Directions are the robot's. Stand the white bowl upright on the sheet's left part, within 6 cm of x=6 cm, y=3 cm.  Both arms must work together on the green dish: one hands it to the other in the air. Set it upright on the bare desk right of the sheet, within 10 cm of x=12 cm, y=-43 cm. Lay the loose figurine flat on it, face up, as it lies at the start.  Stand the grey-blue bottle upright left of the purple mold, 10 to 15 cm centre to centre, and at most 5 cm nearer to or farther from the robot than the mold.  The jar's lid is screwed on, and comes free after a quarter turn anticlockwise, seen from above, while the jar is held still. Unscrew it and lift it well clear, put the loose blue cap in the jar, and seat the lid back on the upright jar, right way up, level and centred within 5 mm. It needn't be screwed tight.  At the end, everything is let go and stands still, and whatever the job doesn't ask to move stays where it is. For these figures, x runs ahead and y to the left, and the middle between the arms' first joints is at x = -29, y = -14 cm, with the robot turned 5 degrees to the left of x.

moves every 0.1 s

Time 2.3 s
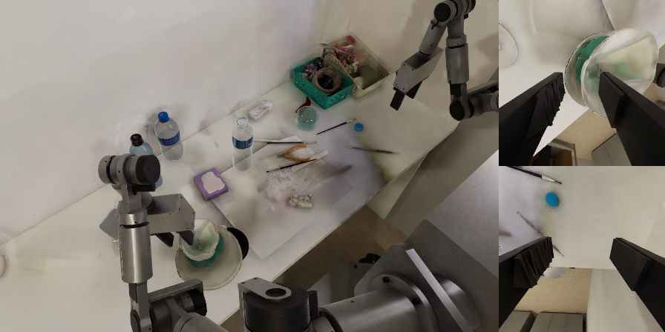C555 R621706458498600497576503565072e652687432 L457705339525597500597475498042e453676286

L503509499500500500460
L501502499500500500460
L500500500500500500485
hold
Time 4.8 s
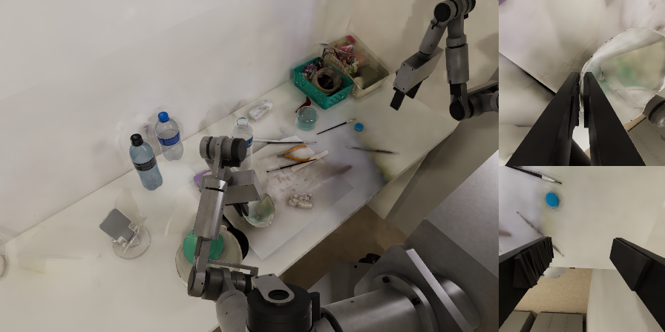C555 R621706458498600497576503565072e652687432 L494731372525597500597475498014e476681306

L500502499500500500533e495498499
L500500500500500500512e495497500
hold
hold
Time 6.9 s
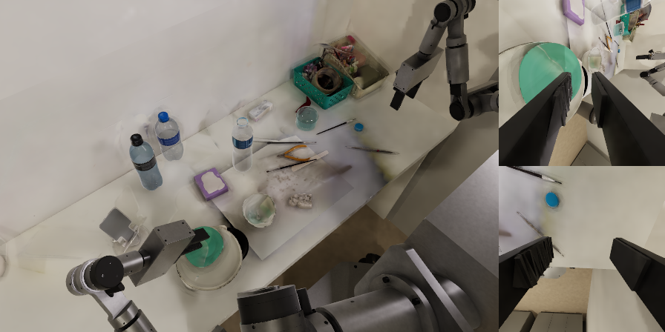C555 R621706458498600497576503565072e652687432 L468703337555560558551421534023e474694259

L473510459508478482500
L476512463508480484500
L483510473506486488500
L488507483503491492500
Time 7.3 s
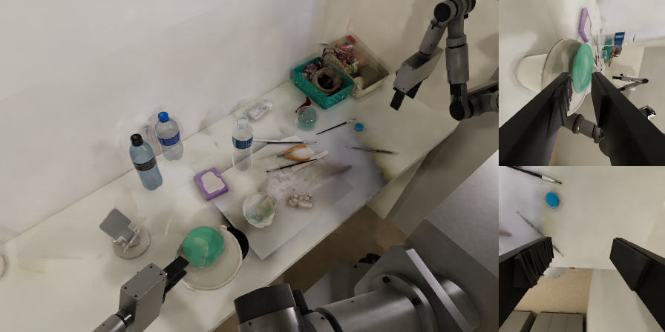C555 R621706458498600497576503565072e652687432 L459707323549542577523409535023e486697245

L495503492502496496500
L499501498
hold
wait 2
L504505505
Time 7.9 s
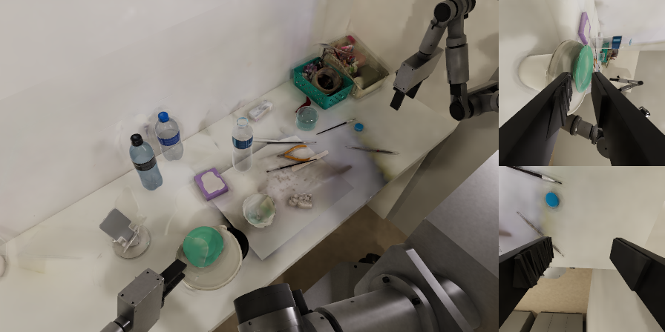C555 R621706458498600497576503565072e652687432 L458708322548540578521408534023e487698244

L508511510
L511512514
L513511517
L512507516
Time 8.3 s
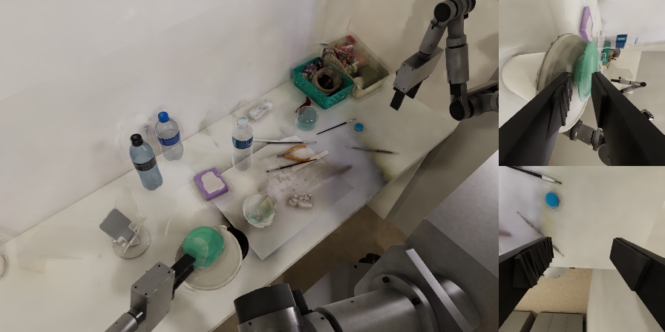C555 R621706458498600497576503565072e652687432 L462713328548540578520408535023e491699247

L510502514
L505500508500500500477
L502500502500500500477
hold
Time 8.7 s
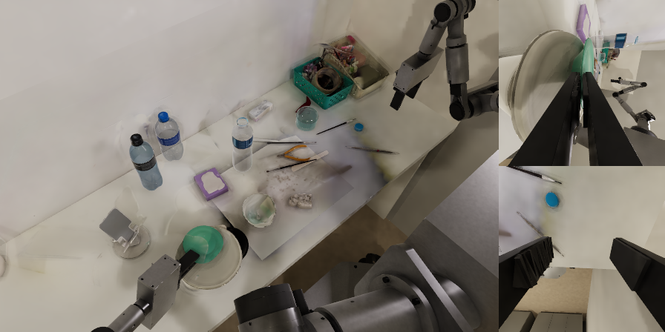C555 R621706458498600497576503565072e652687432 L464712331547540579521408533003e493700249

hold
hold
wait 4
R491501497503497500500 L500492501
R483501494505494499500 L500484501
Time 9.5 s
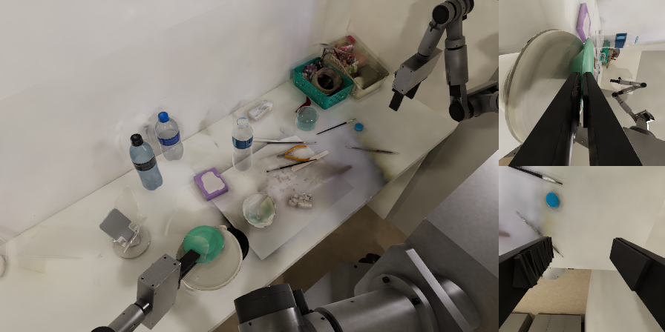C555 R619707458499600500575501567072e651688431 L465711331548540578520408535003e492700250

R468502489509490499500 L510480514501504499498
R454504485514486499500 L519478527502508498498
R445504479516481499460 L527483539504512497498
R441504476518479499460 L532488547504514496498e486498532
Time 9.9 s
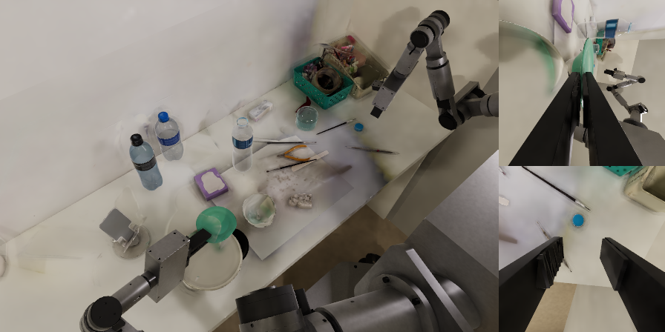C555 R598708451498598521557484581041e642689425 L474703344559535572521407529003e488700259

R441502474519478500480e480501488 L535493549503515497498e487497534
R442502471520476500491e482500490 L536497549503515498498
R445501470520475501500 L535499549503514497498
R447500468520474501500 L535500549503515498498
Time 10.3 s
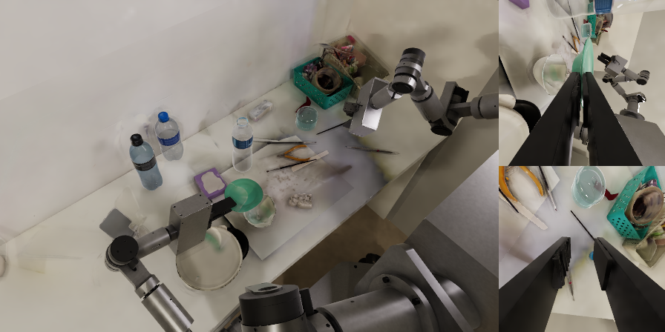C555 R573709439483587547526458587028e635690420 L489703366575530559522405520003e484697276

R452499467520473502500 L531501544503513499498
R455498466519473503500 L528503539502511498498
R460497465519474504500 L520501528501509499498e489488525
R464496464518473504500 L513500518501506500498e489490514
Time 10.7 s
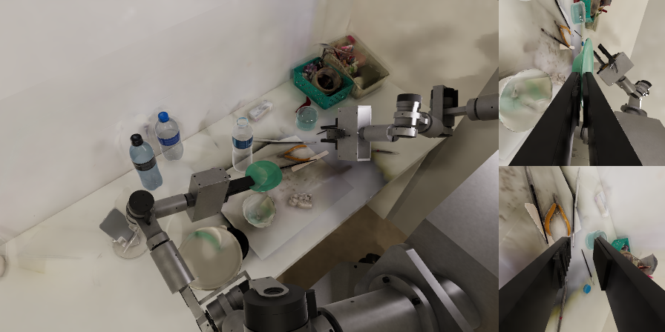C555 R553708424457569558495434575028e634691419 L499704381584527547523404513003e480693290

R468496463518472504500 L506501508
R470495464517472505500 L501499502
R474495463516472505500
R478495462516472506500
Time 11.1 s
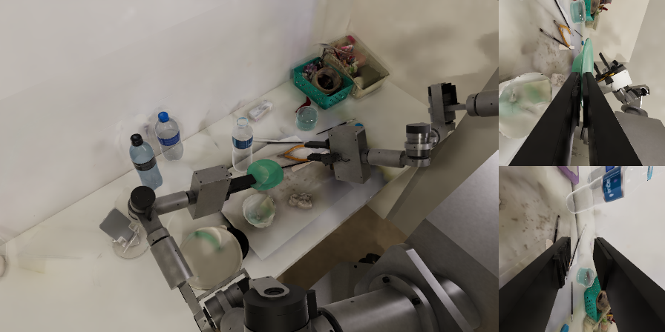C555 R540705407428550547473416548028e636690424 L500705382584527546523404514003e479692291

R482493463516472506500
R484493463515472505500
R486493466514474505500 Le494499495
R488493469513477505500e513496514 Le493499494
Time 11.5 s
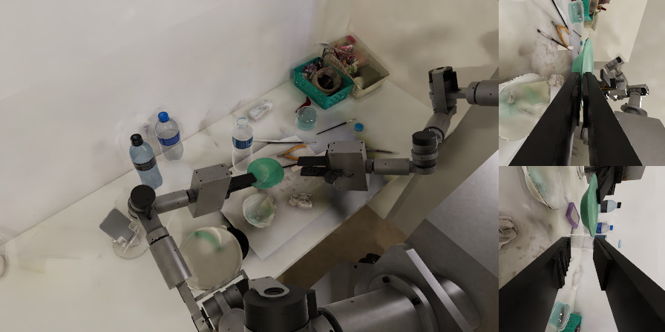C555 R532702390409535521468406515028e638685434 L500704382585527546524404513003e478691291

R492496478509484504500e516503504
R496499486505490502500
R498500495503495500500
Re505502499
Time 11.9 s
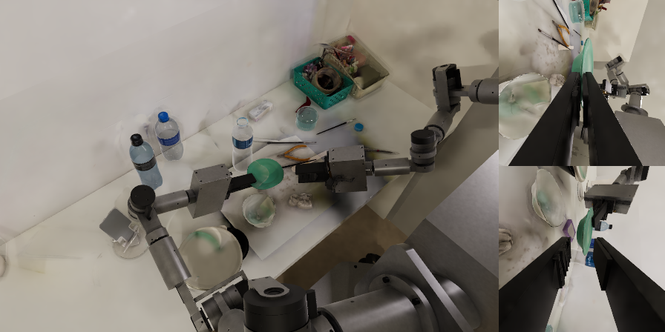C555 R531700384405531511470405504028e641685436 L500704382585527546524404513003e478691291

Re506504496
hold
hold
hold
R492502502
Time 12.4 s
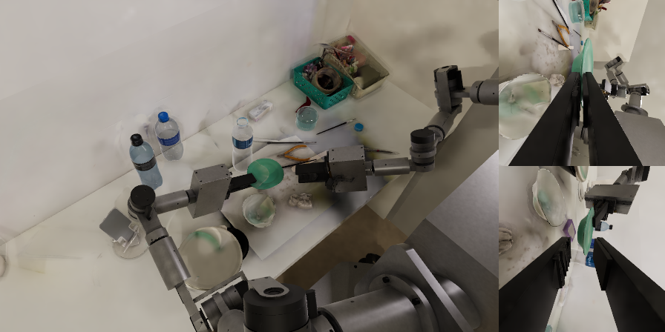C555 R530701385406531511469405503028e642686435 L500704382585527546524404513003e477691290

R484504503
R479505503e497505490
R476506504e497507488
R481506503
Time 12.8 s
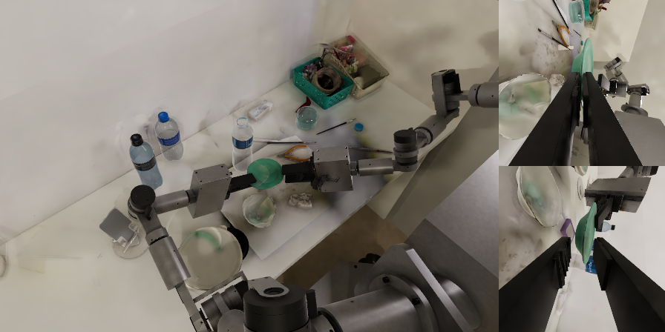C555 R521704386406531511469405503028e640687432 L500704382585527546524404513003e477691290

R484504502
R491502501500500500473
R498500500500500500473e502503496
Re504504496
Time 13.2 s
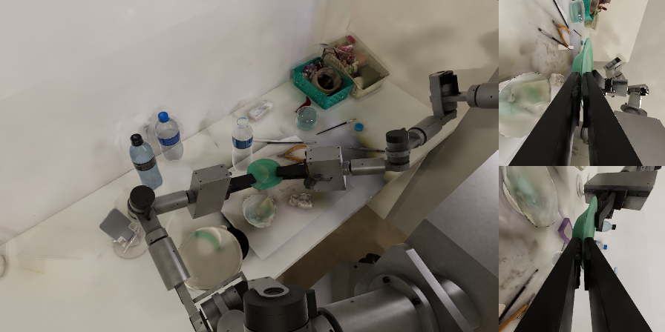C555 R518704387405531511469405504004e638687431 L500704382585527546523404513003e477691290

hold
hold
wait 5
L500500500500500500527
L500500500500500500527
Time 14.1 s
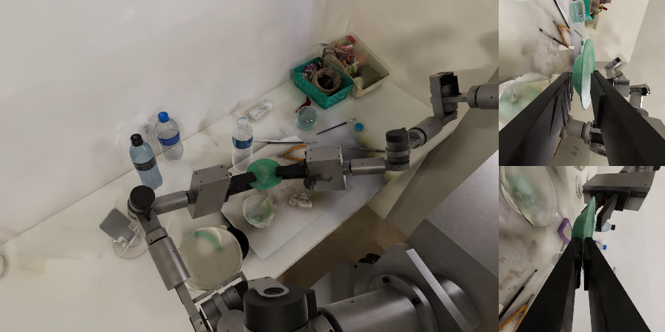C555 R517703387405530511470405503003e639688430 L500704382585527546524404513025e477691290

L500500500499500500507
hold
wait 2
R508500499 L492498495
R517501499 L484495491
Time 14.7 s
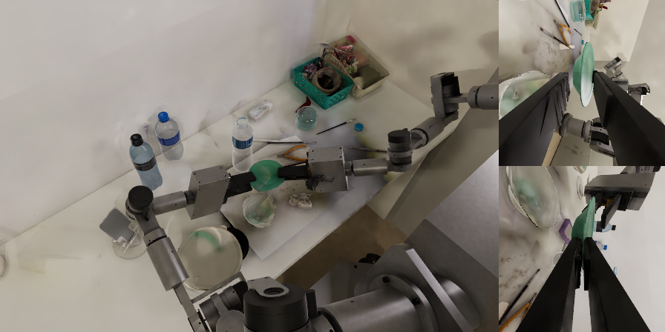C555 R520704386405531511469405504003e641689429 L498704380585528545524404513029e475691290

R530503508499508500498 L469488491503499505500
R540504517498515499498e534522475 L456483491506499509500
R546508526497522498498e537525463 L447476500511498519525
R548509533497528499498 L444471510515497528525
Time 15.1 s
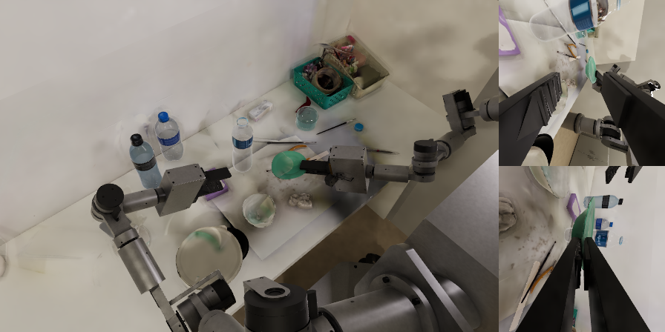C555 R538706397412532535470405513003e653696419 L478695379576539552544410502052e465686288

R549510534496529498498 L442472512516497529505
R549509534496528498498 L442475512516498529500
R550510533497528498498 L442479511516498529500
R550510532497528498498 L443483511516497529500
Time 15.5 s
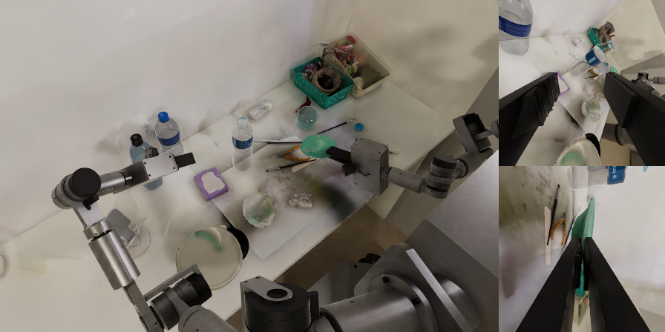C555 R560710412437537568478407530003e661701404 L453684384553553566579441484055e456678288

R549510532497527499498 L443486511515497529500
R550511531497527498498 L443488510515497529500
R552511530497527498498 L447491510515497527500
R551512529497525499498 L452494509513498524500
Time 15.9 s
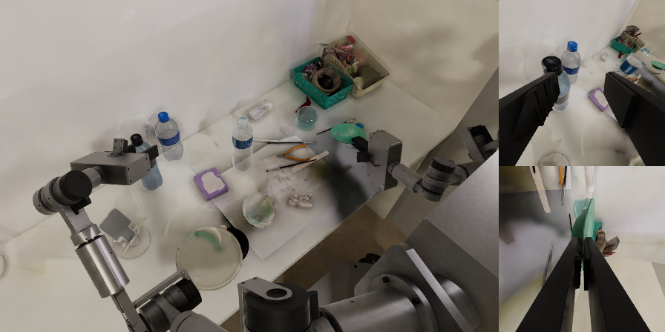C555 R582714427470541586491409541003e664702395 L429679389526553581596484479055e452676284

R552513529497525498498e502500499 L466497506509499517500
R553513528497525497498e500500504 L479498503506499510500
R550513527498524498498 L490499501503499505500
R548515526498523498498 L498500500
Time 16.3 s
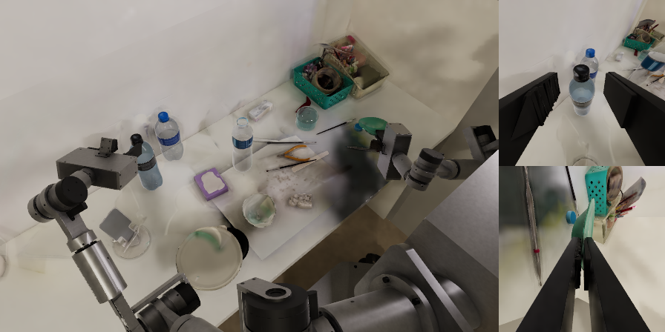C555 R605720439505546589505411545003e665702394 L421678390518549585598500480055e452677283

R530521517498515499498
R513527508499507500498
R506523503e502500507
R502516500e500500509
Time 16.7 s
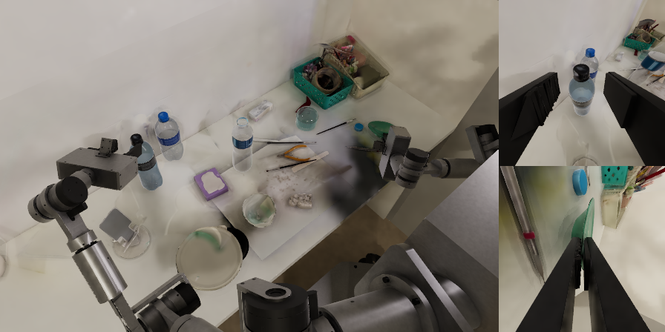C555 R612730442516547587509412546003e667702395 L421678390518549585598500480055e452677283

R500507500501500500534
R500502500500500500534
R500500501500500500513
hold
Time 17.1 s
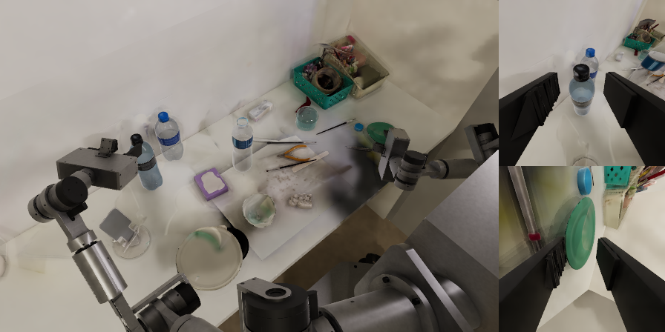C555 R612732442516547587509412546037e667702396 L421679390518550585598500480055e452677283

hold
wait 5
R498499493 L501505508
R497498487 L502511515
R496488483 L504514519
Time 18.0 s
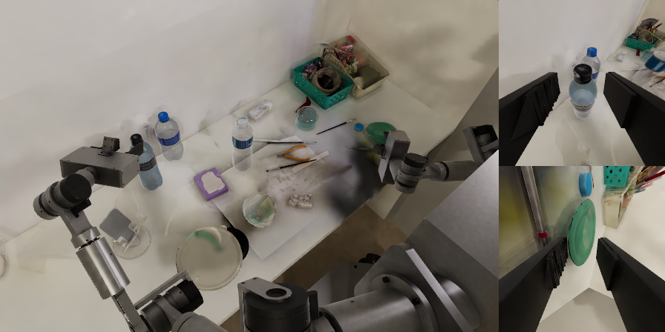C555 R612730439517546587509411545037e665702394 L421681394517549585598500480055e453677285

R495478481499499500500 L504514522
R476481474490495504500e476499501 L504512519
R458486469482493507500e465498502 L505509516
R448488468479491509532 L503504509500500500460
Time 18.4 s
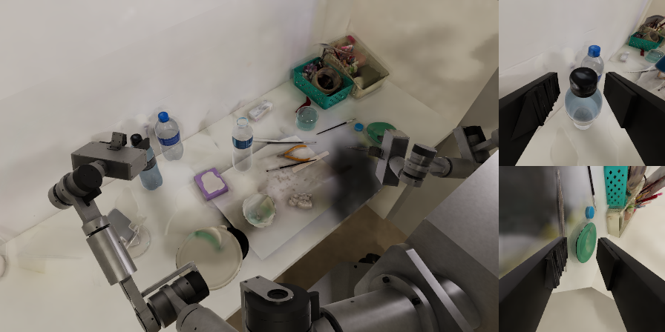C555 R599723427507562578510422561049e654702393 L423686402517549585598499480044e455677289

R447491467477490510532 L501501502500500500460
R449494465476492509507e462492499 L500500500500500500468
R449495464476493509500e461490504 L500500500500501500471
R448495464478493510500 L500500500500500500471
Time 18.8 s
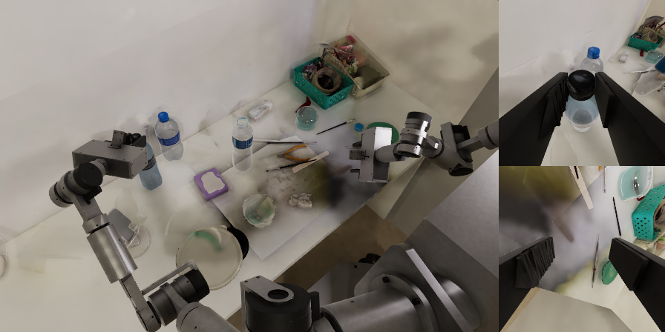C555 R577721411488585550509450586069e640698391 L423686402518549585598500480031e455677290

R449497462478494509500 L500500500500500500471
R452499460477494508500e475490500
R452500459477494509500e479491507
R457500465481495508500
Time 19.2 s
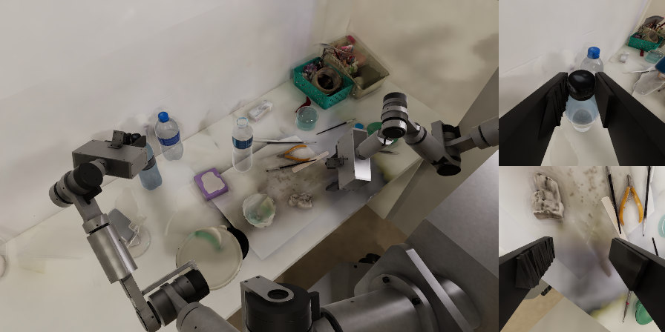C555 R556721394473595518505483598069e630695390 L423686402518549585598500480031e455677290

R463500469483497507500
R473500476487498505500e491496508
R484501485492498503500e494497517
R492500495497498501500
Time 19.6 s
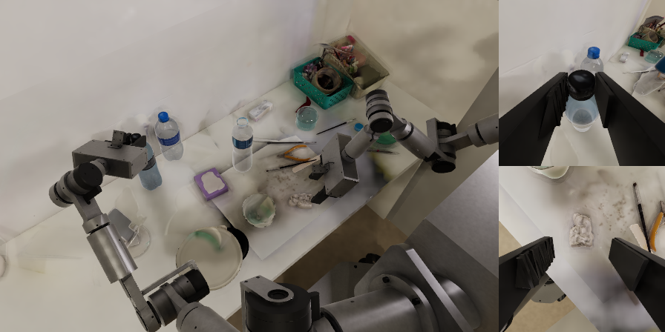C555 R545721385466594500502501600069e627693391 L423686402518549585598500480031e455677290

hold
hold
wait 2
R498506500 L500491500
R496513500 L501482499
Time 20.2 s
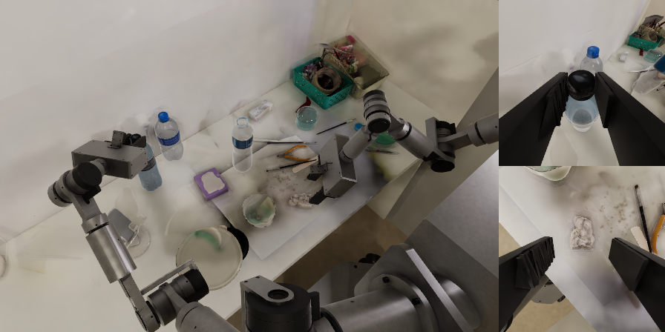C555 R544723384465594500502501600069e626693392 L423685402518550585598500479031e455677289

R494519500e504502516 L513480488
R493523501e504501522 L524479478
R493523502500499500500 L532488470
R493521501 L538499465
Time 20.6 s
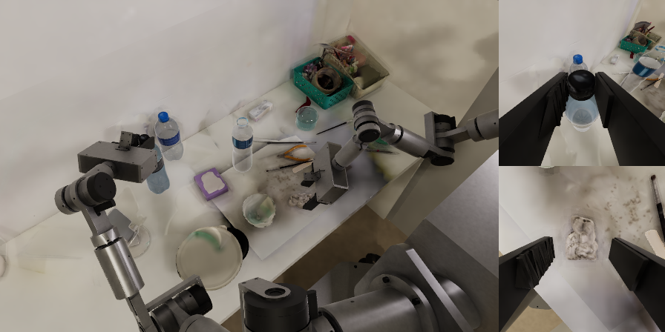C555 R540732385465594499502501600069e628693397 L434677392518549585598500480031e457681283

R495516500 L536506466
R497513500e498498517 L532510470
R498507500500500500472e497496522 L518518483
R500502502501499500472 L505522495
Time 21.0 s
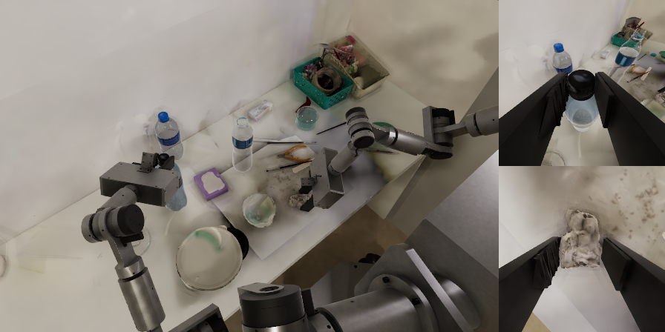C555 R540737385466594499501502600049e628693402 L445683382518550585598500479031e465689273

R500500501501499500492 L500517499
R500500500500500500493 L500511499
R500500500500500500493e497497510 L500505500500500500527
Re497497510 L500501500500500500527
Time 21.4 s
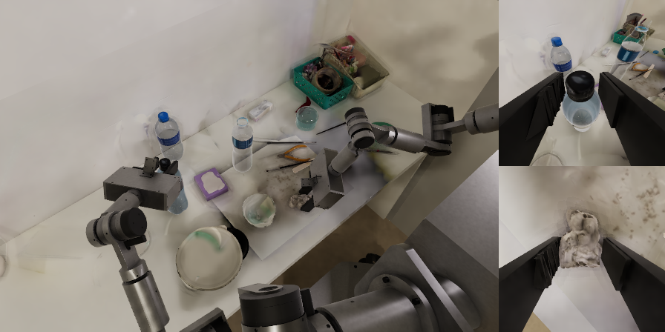C555 R540737384466594499501501600049e628693404 L445686382518549585598500479049e467690271

L500500500500500500515
hold
hold
hold
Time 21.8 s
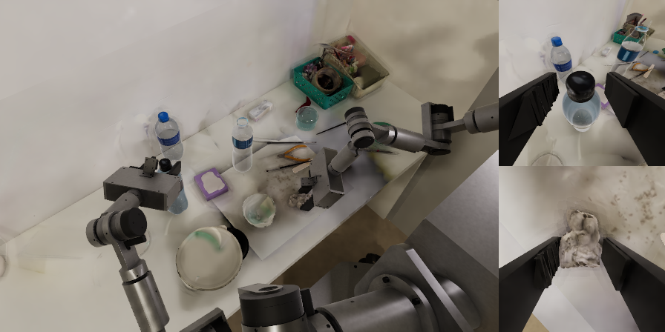C555 R539737385466594499500501600049e628692404 L445686382518549585598500479057e467690271

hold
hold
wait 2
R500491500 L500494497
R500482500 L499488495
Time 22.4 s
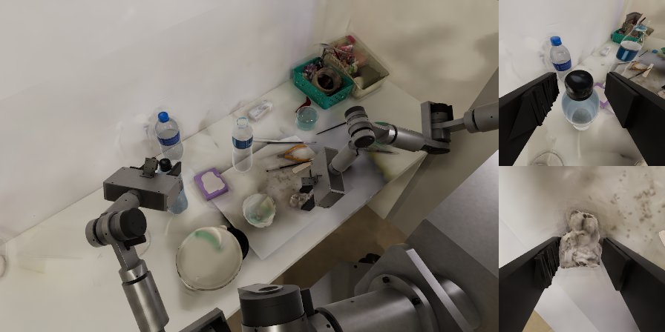C555 R540735385466594500500501600049e627692405 L446685381518550585598500479057e466690271

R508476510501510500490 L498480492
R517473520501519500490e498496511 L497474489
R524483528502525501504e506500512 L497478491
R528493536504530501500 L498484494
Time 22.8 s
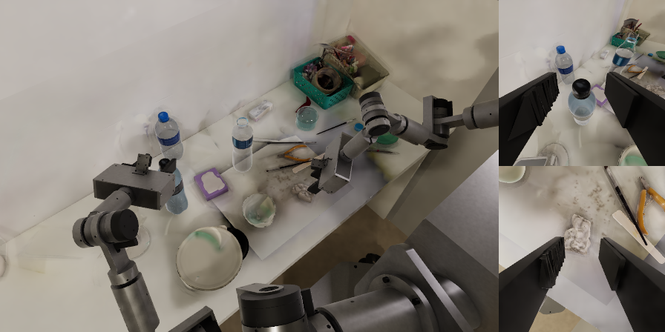C555 R548726395467594513532499595043e627691408 L445676377518550585598500479057e462687271

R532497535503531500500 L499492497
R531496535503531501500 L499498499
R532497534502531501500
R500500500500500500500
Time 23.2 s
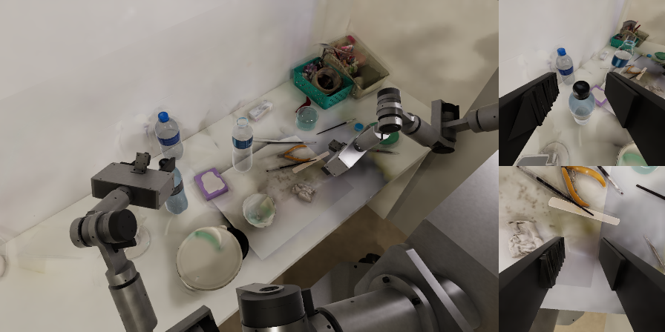C555 R560725407475593528566496575043e632694407 L444675377518550585598500479057e461687271

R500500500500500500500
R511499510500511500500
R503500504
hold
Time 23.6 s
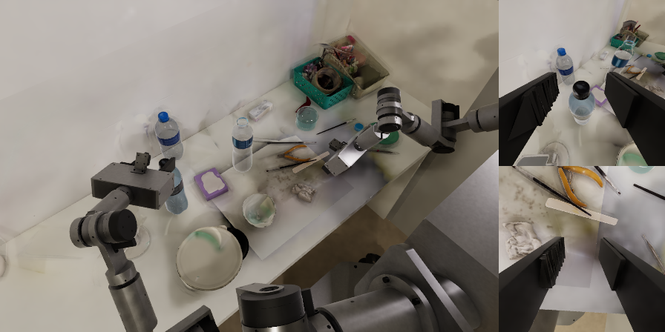C555 R561724409477593529570495571043e632694407 L444675377518550585598500479057e461687271

hold
R497495495500498500500
R493491490500496500500
R484486479498492501526
R478483470497488501526e476488501
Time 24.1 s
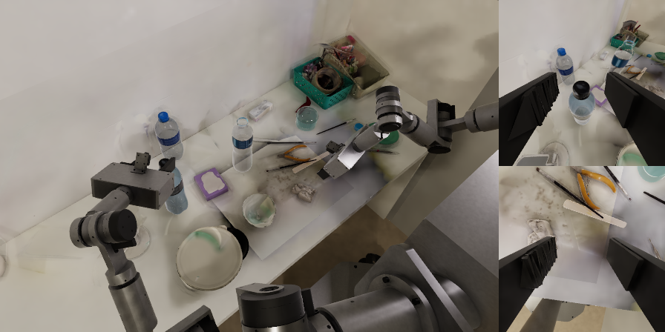C555 R556720402473593525563497578066e628692405 L444675377518550585598500479057e461687271

R476492467497487501505e478488502
R474502468498487501500
R482506476498491500500
R490507485499494499500
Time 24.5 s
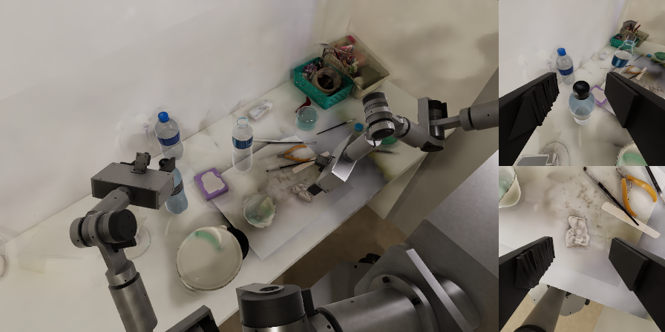C555 R547721390470594517550501587069e622689404 L444675377518550585598500479057e461687271

R495504492500497500500e496497505
R499501498e498498506
hold
hold
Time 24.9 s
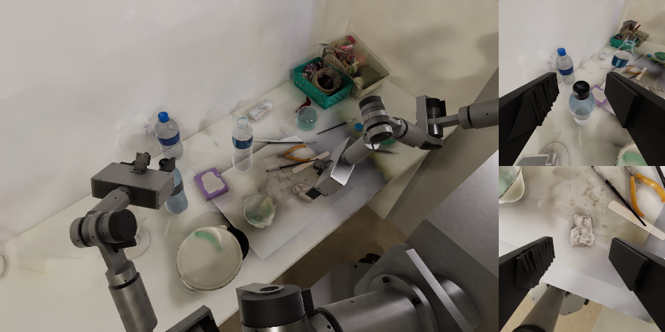C555 R547722389470594516548501587069e621688405 L444675377518550585598500479057e461687271

hold
R498505501
R496512502
R494518504
R494523505e505501510
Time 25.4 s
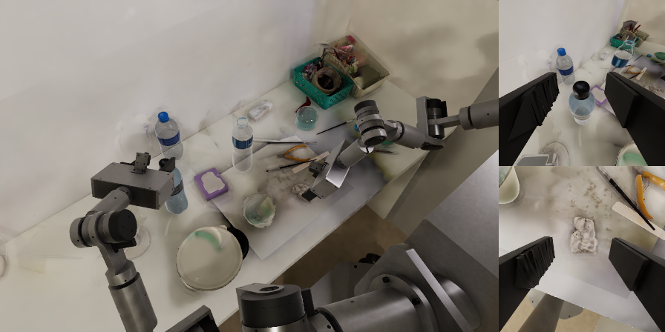C555 R544727390469594516548501588069e622689406 L444675377518550585598500479057e461687271

R494523505e504500512
R495521505
R496516504
R497513502
